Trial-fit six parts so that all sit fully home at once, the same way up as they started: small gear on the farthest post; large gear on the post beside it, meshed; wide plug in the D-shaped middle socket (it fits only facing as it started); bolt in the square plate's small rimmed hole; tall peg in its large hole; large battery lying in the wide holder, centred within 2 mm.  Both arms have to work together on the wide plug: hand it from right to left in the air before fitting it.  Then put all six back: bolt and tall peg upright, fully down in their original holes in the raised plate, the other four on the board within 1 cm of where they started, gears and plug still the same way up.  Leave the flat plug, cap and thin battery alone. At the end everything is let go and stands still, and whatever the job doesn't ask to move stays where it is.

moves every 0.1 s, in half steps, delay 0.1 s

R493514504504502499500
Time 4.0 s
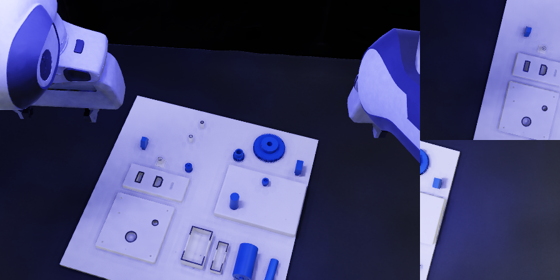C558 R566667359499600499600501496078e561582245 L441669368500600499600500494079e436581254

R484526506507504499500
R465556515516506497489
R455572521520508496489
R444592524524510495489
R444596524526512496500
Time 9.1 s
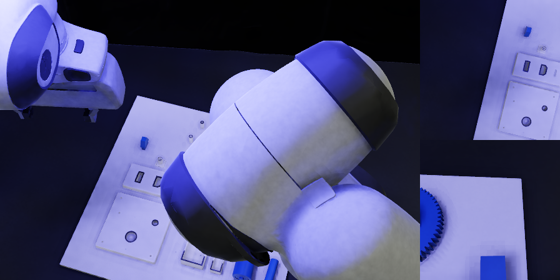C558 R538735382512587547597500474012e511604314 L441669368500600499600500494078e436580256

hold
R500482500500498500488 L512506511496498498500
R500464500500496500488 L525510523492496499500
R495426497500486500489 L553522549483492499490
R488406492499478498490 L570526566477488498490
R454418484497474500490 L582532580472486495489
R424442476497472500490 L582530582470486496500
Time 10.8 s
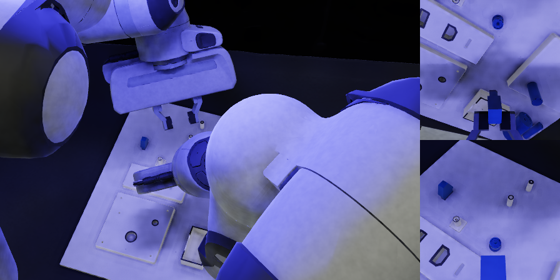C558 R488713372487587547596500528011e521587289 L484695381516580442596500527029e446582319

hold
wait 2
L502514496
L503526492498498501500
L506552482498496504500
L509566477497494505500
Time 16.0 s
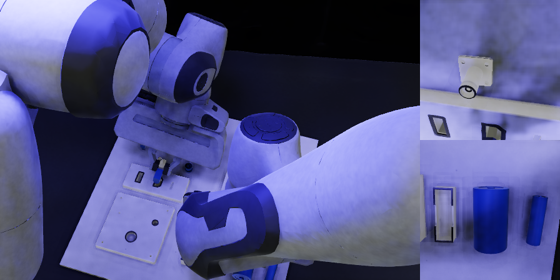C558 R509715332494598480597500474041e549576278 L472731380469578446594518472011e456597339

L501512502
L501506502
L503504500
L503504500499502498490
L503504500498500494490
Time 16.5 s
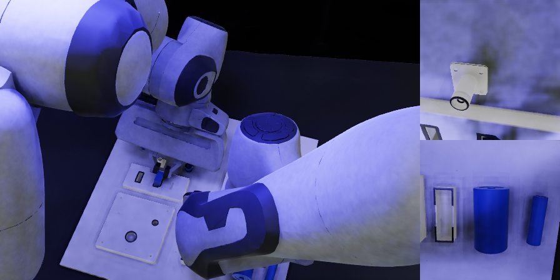C558 R509715332494598480597500474041e549576278 L472732380469578446594517471011e456598340

L498506501496500483490
L496508501493498474490
L496512501494498478490
L497514500495500485490
L501512502498502494490
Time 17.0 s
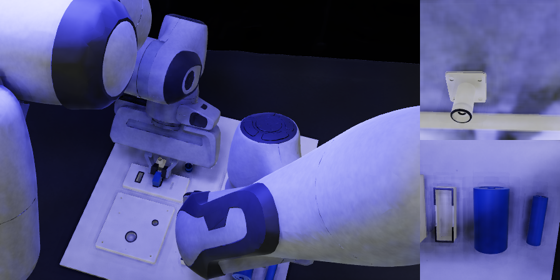C558 R509715332494598480597500474041e549576278 L471734380480580443596502471011e452598341

L500508500
hold
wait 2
R502514506 L500500500500498500514
R503528513
R507558520 L500496500500500500511
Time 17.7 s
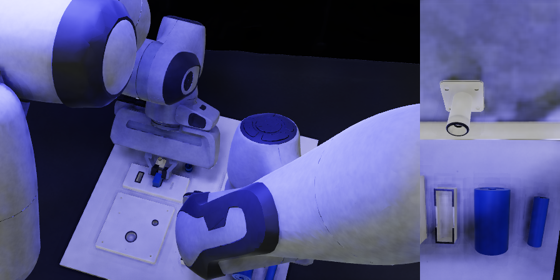C558 R509716333494598480597500474041e549576281 L471735380482579442596500471018e452598342

R505576524 L500494500
R503572516 L500478500500500500504
R501558507 L500462500500500500509
R500532503 L493440504499484498506
R497522500 L484430506496468498500
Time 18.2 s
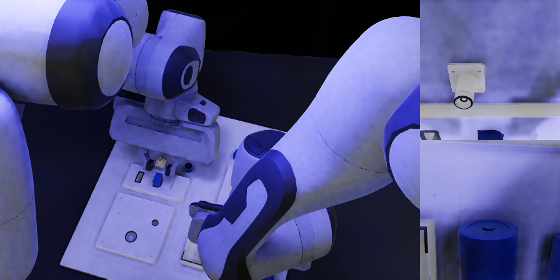C558 R511732336494598480597501474041e550581309 L472730380483579442596500472028e451596340

R501512502 L455428515495456497500
R501506502 L437432522493454498500
L434434525493454498500
L439434527493454498500
L441434527496452498500
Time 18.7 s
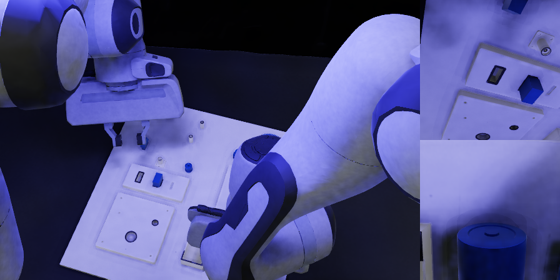C558 R510734336494598480597500474041e549583313 L458713385508576436599499512028e442589333

L437434525496452498500
L434434525495454497500
L437434528495454497500
L438434530495452497500
L437434528495452497500
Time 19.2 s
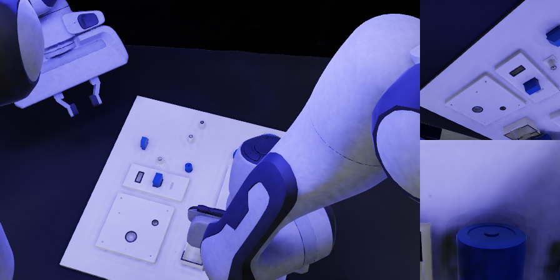C558 R510734336494598480597500474041e549583313 L441696392537574443585499553028e434586327

L443438526495456497500
L447444525496462498500
L468460518496474498500
L479472510497482500500
L494488505497492500500
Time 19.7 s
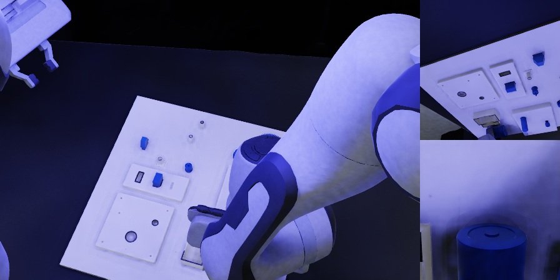C558 R510734336494598480597500474041e549583313 L428683398555571456562500578028e429584323

L500494503
hold
hold
hold
R500500500499500498488
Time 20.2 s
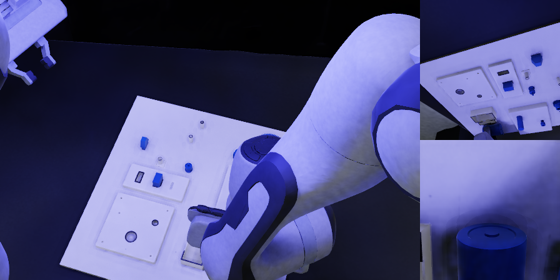C558 R510734336494598480597500474041e549583313 L428682398556571457560501580028e429584323

R500500500499500498488
R500500500500500500494
hold
hold
hold
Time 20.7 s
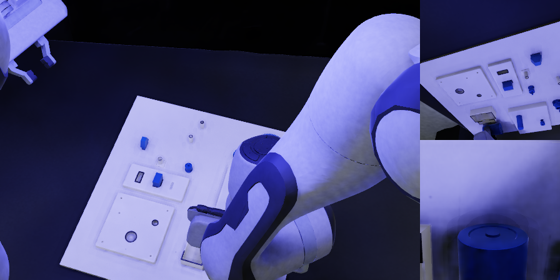C558 R510734336495598480597500474032e549583312 L428682398556570457560501580028e429584323

R500484500498502501468
R500468500
R494444502
R486432502
R458450510502502499490
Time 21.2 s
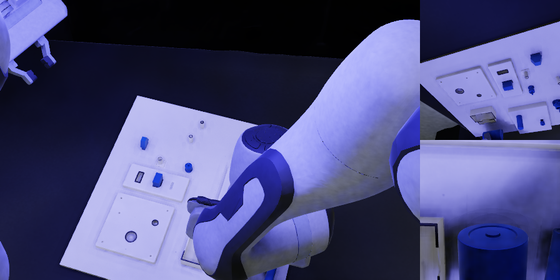C558 R509727337494598480596500473032e550580305 L428682398556570457560501580028e429584323

R439476521
R426502527
R428506530497504500490
R443514523
R455526515
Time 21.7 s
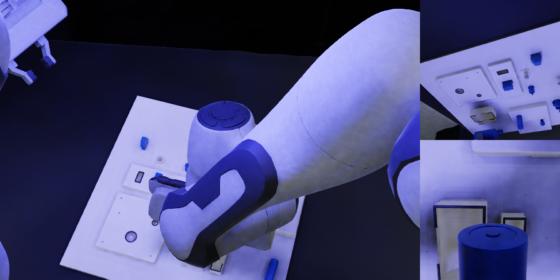C558 R493722342493598480596500471032e549580306 L428682398556570457560501580028e429584323

R481534509
R495532507
R503514500
hold
hold
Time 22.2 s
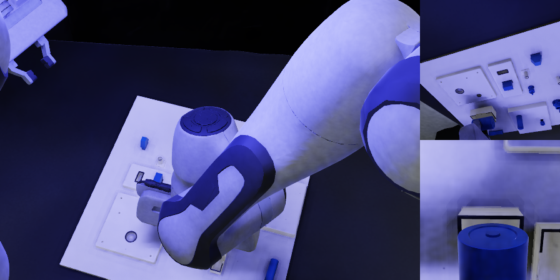C558 R490728343494598479596500471032e547585316 L428682398556570457560501580028e429584323

hold
hold
hold
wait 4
R501506502
R500512500
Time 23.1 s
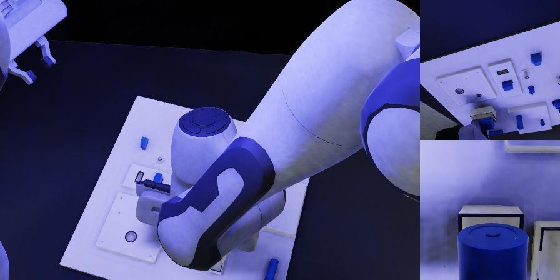C558 R490728343494598480596500471032e547585316 L428682398556570457560501580028e429584323

R498518501
R497518503
R498516504
R498514501
R497516500
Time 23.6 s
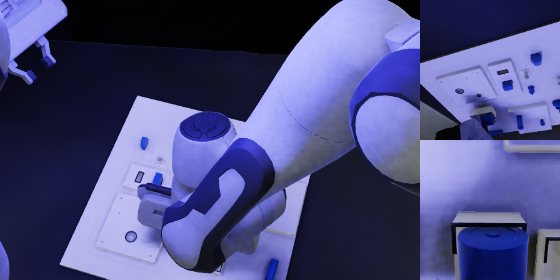C558 R490731344494598480596500471032e546587319 L428682398556570457560501580028e429584323

R498516501
R500512500
R500504500
hold
hold
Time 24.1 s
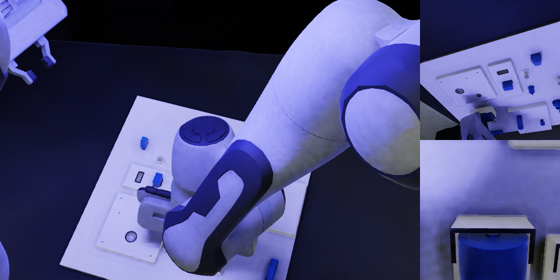C558 R489734343494598480596500471032e545588321 L428682398556570457560501580028e429584323

R500500500500502500509
hold
R500500500500500500514
R500500500500500500512
R500482500500500500508
R500464500
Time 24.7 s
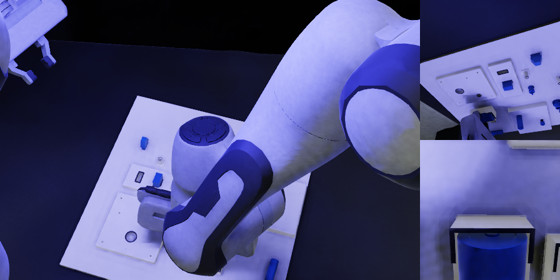C558 R489733344494598480596500471045e545588320 L428682398556570457560501580028e429584323

R507436508494500502495
R515424514487500503500
R537438542481500506494
R551458562481500506500
R560476575481500509500
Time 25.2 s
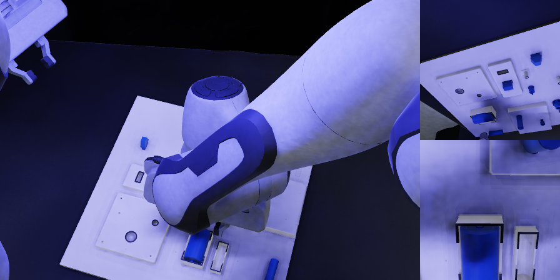C558 R494719349492596472596499471037e551581309 L428682398556570457560501580028e429584323

R561478574481500509500
R542482554485500505495
R524488534490500504495
R506496510
hold
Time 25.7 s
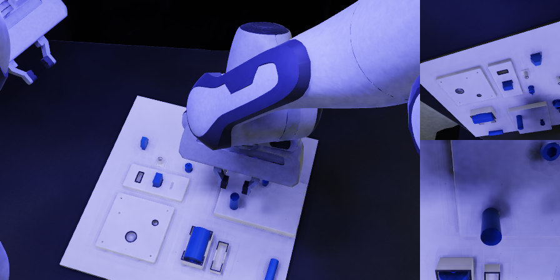C558 R506714363488591461595500470029e557582313 L428682398556570457560501580028e429584323

hold
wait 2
R500516503
R501534507
R502560509
R502570509
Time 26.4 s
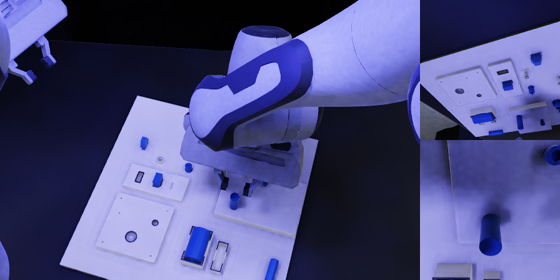C558 R506719364487591460595501470030e558584317 L428682398556570457560501580028e429584323

R500564506
R498554504
R500536503502498499494
R500528503502498499494
R500512503
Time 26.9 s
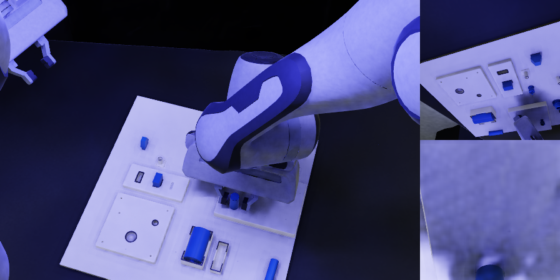C558 R507732364487591460596501471023e559592329 L428682398556570457560501580028e429584323

R500506503500500497506
hold
hold
hold
hold
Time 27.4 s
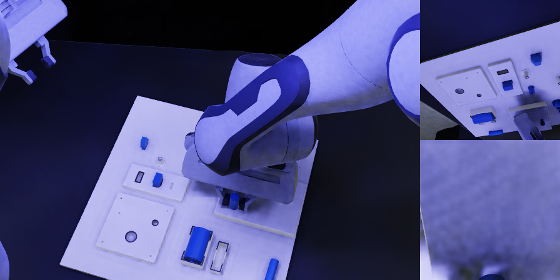C558 R506733364488591461596500471023e559593330 L428682398556570457560501580028e429584323

hold
hold
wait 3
R500500500500500500490
R500500500500500500490
R500500500500500500495
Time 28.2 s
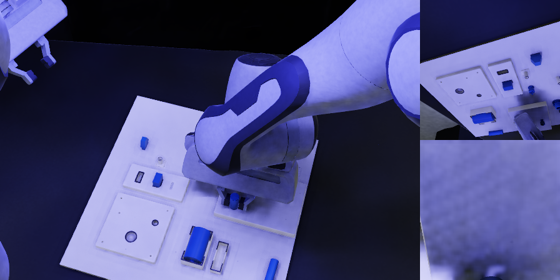C558 R507733364489591461596500471017e559593330 L428682398556570457560501580028e429584323

hold
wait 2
R502484499501500502484
R503470497
R498446494499500498490
R492436494
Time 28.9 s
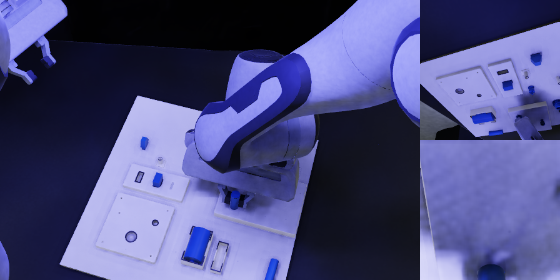C558 R507729364489591461596500471016e558591328 L428682398556570457560501580028e429584323

R458452486498502494490
R433474478496502493490
R402496466495500491490
R390498468496500490490
R385500468498500489490
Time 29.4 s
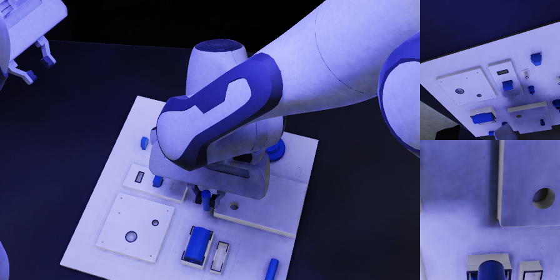C558 R491721359494591459595493471016e552588323 L428682398556570457560501580028e429584323

R380500466497500487490
R394502473496500490490
R407504478496500493490
R437522488496500493490
R457538493498500491490
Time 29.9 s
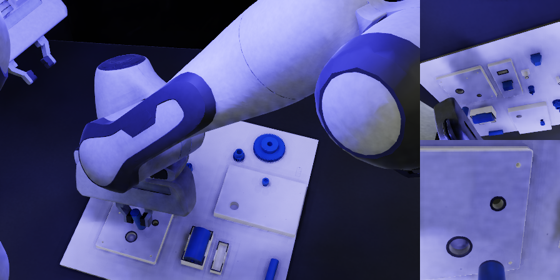C558 R464722351502590456594484471016e540596329 L428682398556570457560501580028e429584323

R480542501
R494534502
R501514502
hold
hold
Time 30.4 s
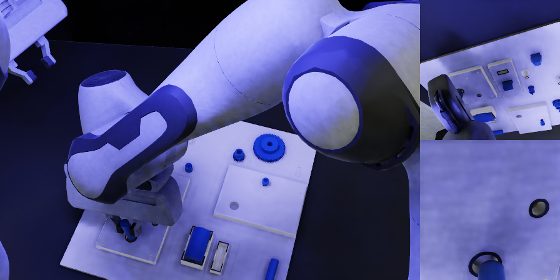C558 R460730350505589455594480471016e535602334 L428682398556570457560501580028e429584323

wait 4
R500504503
R500508503
R497510503
R496508501
R494504502
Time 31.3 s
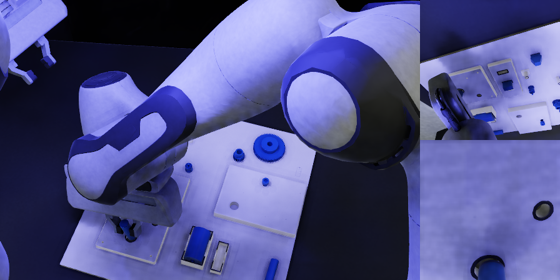C558 R460731350505589455594481471016e535603334 L428682398556570457560501580028e429584323

R495504504
R497504503501500504490
R498504501501500507490
R501506502504500517490
R503504500508500525490
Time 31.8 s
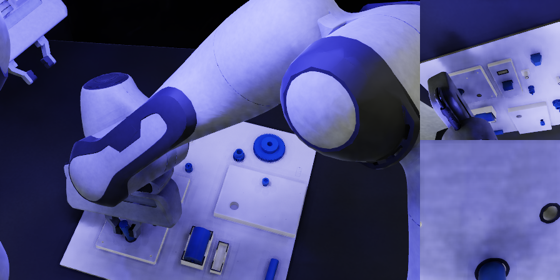C558 R460732350502590456594484471016e536603335 L428682398556570457560501580028e429584323

R504508499508502525490
R504510499507500520490
R503506500501500510490
R500502500
hold
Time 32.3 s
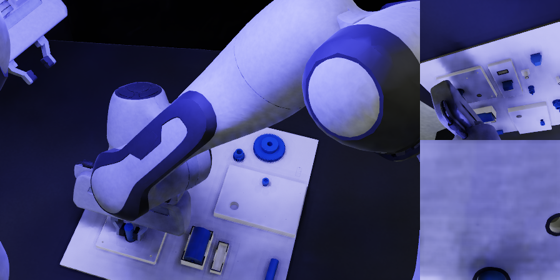C558 R461733350488591461595500470016e540602336 L428682398556570457560501580028e429584323

hold
hold
R500500500500498500509
hold
R500500500500500500516
R500500500500500500516
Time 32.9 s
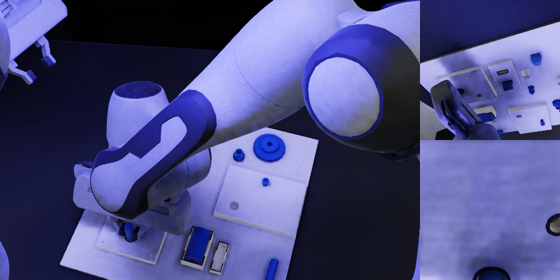C558 R461733350488591460596500471018e540602335 L428682398556570457560501580028e429584323

R500484500500500500511
R500468500
R501440502
R504424499
R528438508498502501500
